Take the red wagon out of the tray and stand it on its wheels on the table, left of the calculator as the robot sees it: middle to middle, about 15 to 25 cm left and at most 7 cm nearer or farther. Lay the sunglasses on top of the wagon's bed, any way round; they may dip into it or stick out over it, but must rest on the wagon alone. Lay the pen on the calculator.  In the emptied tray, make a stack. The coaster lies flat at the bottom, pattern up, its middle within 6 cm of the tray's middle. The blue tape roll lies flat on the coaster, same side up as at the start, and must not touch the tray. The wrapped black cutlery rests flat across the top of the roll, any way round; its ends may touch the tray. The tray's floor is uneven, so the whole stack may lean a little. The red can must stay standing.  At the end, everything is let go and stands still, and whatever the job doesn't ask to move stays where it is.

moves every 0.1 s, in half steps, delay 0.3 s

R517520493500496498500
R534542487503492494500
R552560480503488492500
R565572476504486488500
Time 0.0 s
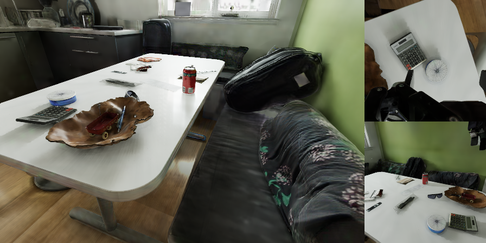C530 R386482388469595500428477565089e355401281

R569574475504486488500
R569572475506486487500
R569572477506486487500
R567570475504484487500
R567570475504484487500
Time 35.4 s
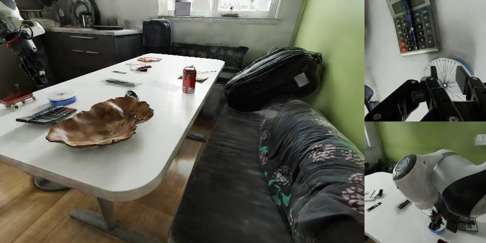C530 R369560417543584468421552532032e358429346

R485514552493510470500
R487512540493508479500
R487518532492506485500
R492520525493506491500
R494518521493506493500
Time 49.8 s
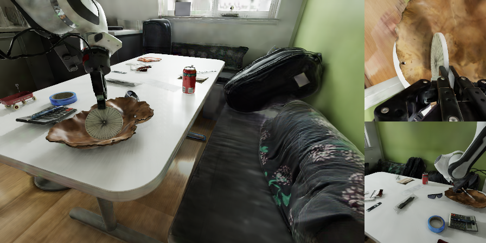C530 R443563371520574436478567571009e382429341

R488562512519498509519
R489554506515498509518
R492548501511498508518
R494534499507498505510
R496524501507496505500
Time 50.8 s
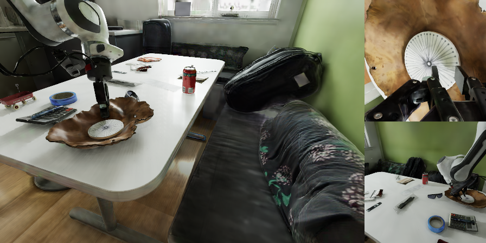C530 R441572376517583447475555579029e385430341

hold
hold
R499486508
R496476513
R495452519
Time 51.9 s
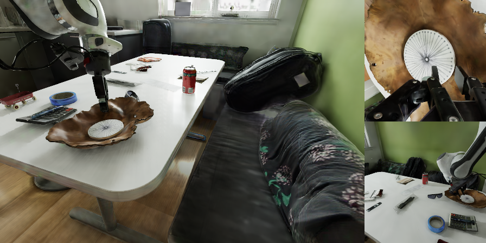C530 R440567379517585450474553581029e384427339

R422480542513474520500
R423490540517472521515
R424494542519470521515
R424498542521470522512
R426500543523468520500
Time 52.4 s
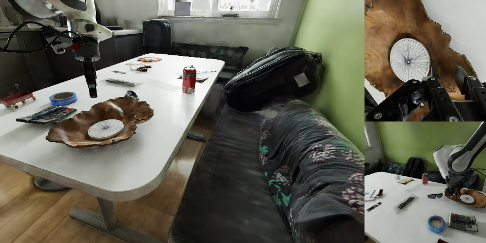C530 R428560390513590458460544580031e380422335

R426502543523468518500
R426504541523468518500
R426506541522468516500
R428508541522468516500
R428510541522468514500
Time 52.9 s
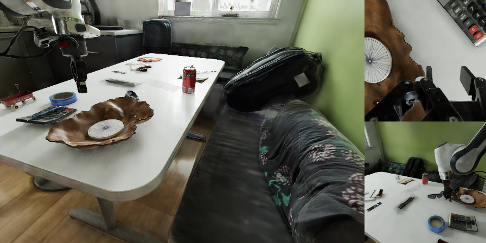C530 R413562400509596473439526575044e378420333

R430512543524468514500
R451508526517478509500
R458510523515480509500
R462510522513480506500
R462512524513480506500
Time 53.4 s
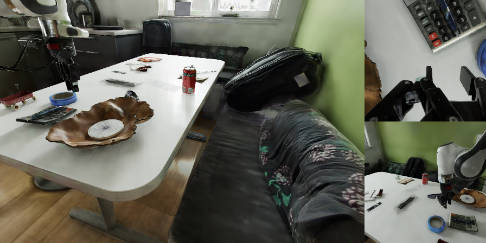C530 R400564410504599490423509563044e377419332

R469512517509486506500
R473516514505492505500
R480520513
R482522513
R482524513
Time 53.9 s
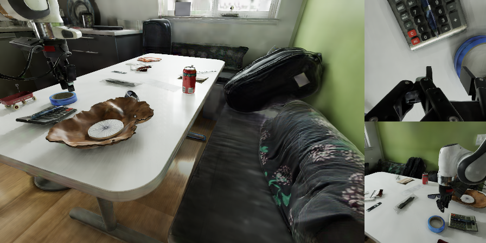C530 R393565414501600498416502554044e377419332

R481524515502498502500
R483524517
R483522519
R485520518
R489518516
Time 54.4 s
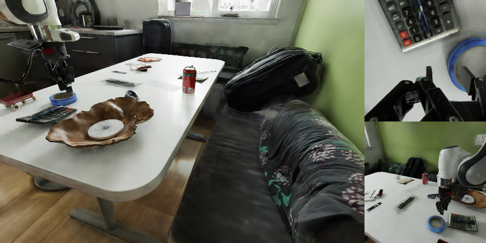C530 R390567415500600500415500552044e377420333

R491514515
R495512515
R496510513
R496510513
R496510513
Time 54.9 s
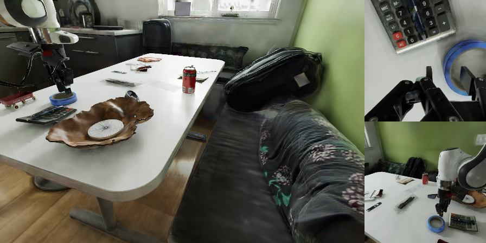C530 R388569416499600500414499551044e377421335

R496510512
R499508508
R501506504
R504502501
R505498497
R503496496
R501496496
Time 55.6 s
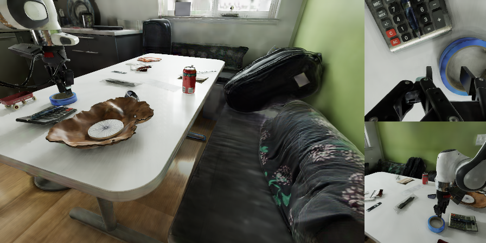C530 R387571418499600500414499552044e377422336

R499496496
R499496496
R499496496
R501496496
R501496496
R500512502
R499524508
R498534514
R497540518
R497542516
R500540512
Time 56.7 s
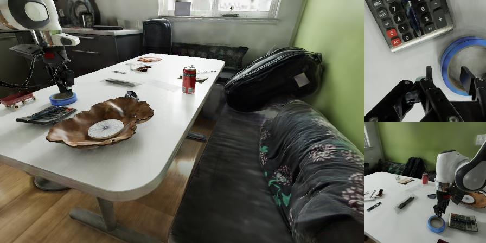C530 R388571418499600500415500552044e377423337

R502536511
R503532509
R502530511
R502528511
R502524512
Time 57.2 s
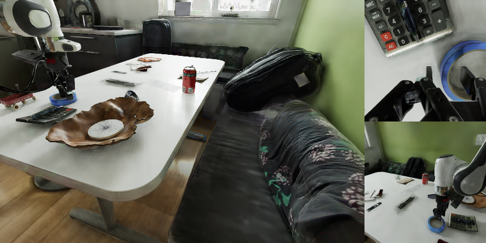C530 R387576418499600498415500552044e377426340

R502520512
R502516512
R504514513
R504514513505498497460
R504514513505498497460
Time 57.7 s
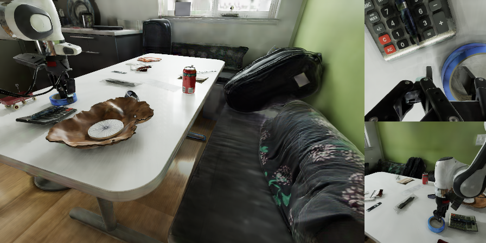C530 R387578417499600497415500553044e378427341

R502512511504498499460
R503510507502498498468
R503506505502500498477
R504500503500500498486
R502500498500500500488
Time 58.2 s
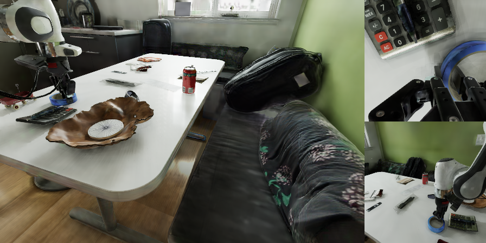C530 R387580418499600499415500552018e378428342

R501500496500500500488
R501500496500500500488
R501500496
R501500496
R501500496
R501500496
R501500496
R501500496
R501500496
R501500496
R501500496
R501500496
R501500496
R501500496
R501500496
R501500496
R501500496
R501500496
R501500496
R501488496
R501476496
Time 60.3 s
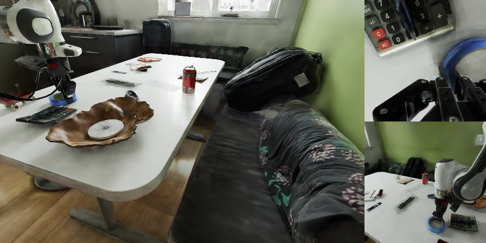C530 R387580419500600500415500552012e378428342

R505450493
R508422491
R515400484
R520388477
R529394462
R534404453500496502490
R537420445
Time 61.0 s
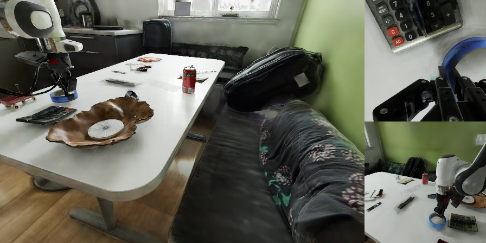C530 R391574417501600501415501553012e378425338

R538432441
R540442442499498504490
R542448442
R544454442502498502490
R548458443
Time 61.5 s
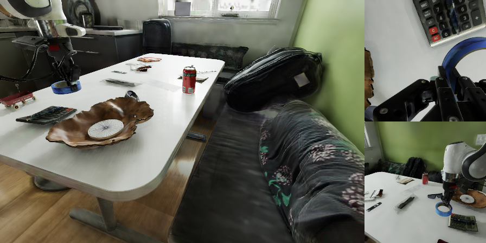C530 R402563408503600501415502553012e378416328

R552464444
R553466448
R555472450506498501490
R556474454508498501490
R556478454508498501490
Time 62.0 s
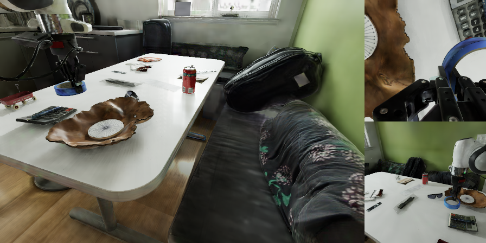C530 R414559396504600499415503553012e379412320

R558482457508498501490
R560484457508498499490
R561486459508498499490
R561488459508498499490
R561490459508498499490
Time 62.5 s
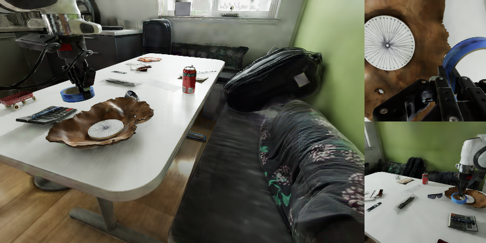C530 R427559383504600499415504553012e381410315

R563492462508498499490
R565496462508498499490
R565502464506498499490
R564508468506498499490
R547508483506498499490
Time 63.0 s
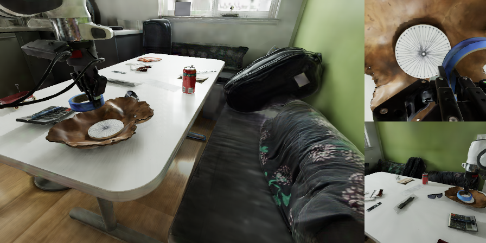C530 R439561371505600500415504553012e385410313

R542512493506498499490
R535514500506498499490
R534514504506498499490
R532514505506498501490
R529510509506498501490
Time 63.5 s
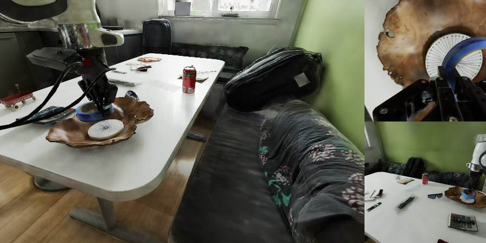C530 R448563362506600501415504553012e388411311

R523508518506498501490
R520510526506498499490
R517510531506498499490
R515514533506498499490
R515514531506498499490
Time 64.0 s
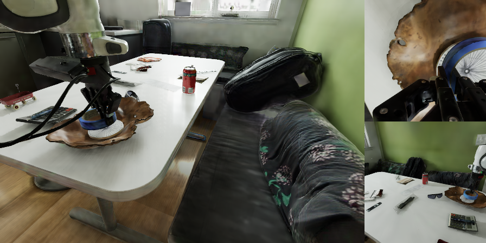C530 R451567358505600501415504553012e392413312

R515510533
R517504533
R517498533
R517494533
R515494533
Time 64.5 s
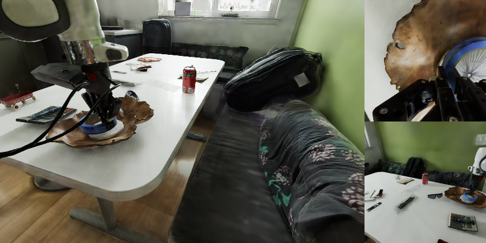C530 R451570358506600501415504552012e394414313

R515494531
R512496528
R507498521
R502500512
R499502504
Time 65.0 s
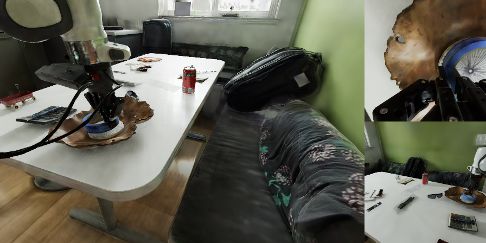C530 R453570360506600503415504552012e394415314

hold
R496500497
R496498497
R498498498
R498498498
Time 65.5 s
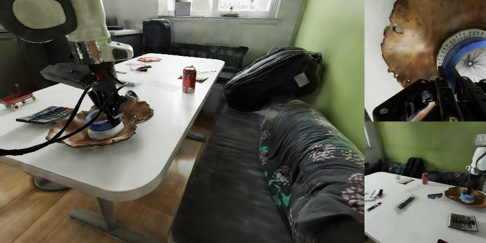C530 R453570362506600504415503552012e395416315

R498498498
R498498498
R498498498
R498498498
R494500497
R490502496
R492510497
R496518497
R498520498
R500522498
R502518500
R504514503
R506510503
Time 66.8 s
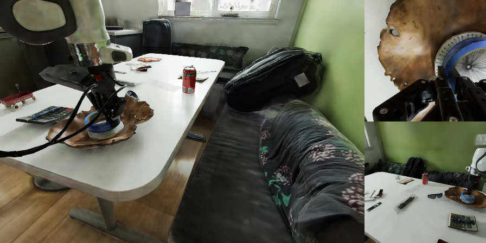C530 R452571362505600504414503552012e395416315

R507508505
R507506505
R507506505
R506506503500502498526
R504506503500502500526
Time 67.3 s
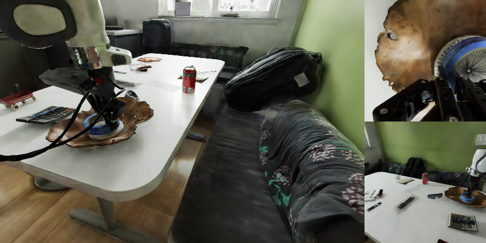C530 R452573361505600503414503552012e396417316

R504504503500502500526
R504502501500502500517
R502500500500502500509
hold
hold
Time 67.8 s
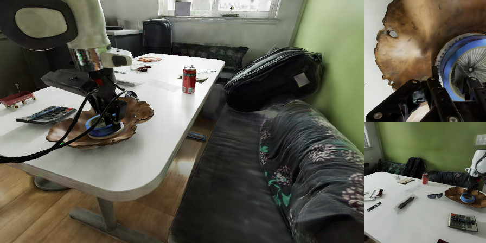C530 R452573362506600504414503552034e397417317

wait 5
R495480495
R491460492
R490440511
R487426530
R483430552498486502500
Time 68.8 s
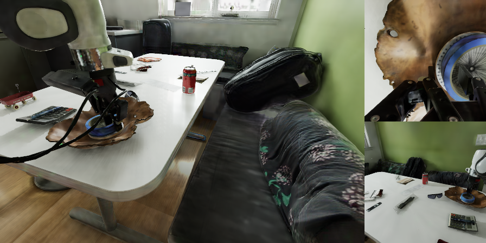C530 R453573362506600504415503552038e396417317

R484440570495474503500
R487458579493464503500
R490472584491456503500
R494484584491452503540
R498494585491450503540
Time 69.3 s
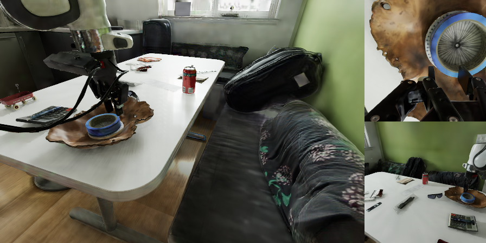C530 R452564371506600506412503548038e392414316

R502504587489448504540
R504508588489448502539
R505512590491448503530
R505512592491448503522
R507514592491448503514
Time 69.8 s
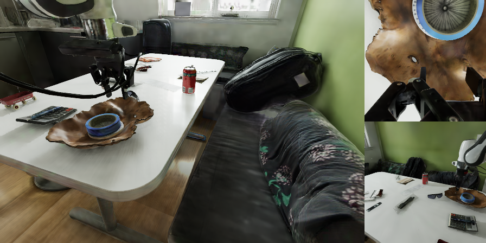C530 R450560388504600505403503523062e392416320

R507514592491450503505
R509516593491450503500
R509518593491450503500
R512516565493462503500
R513516559494464501500
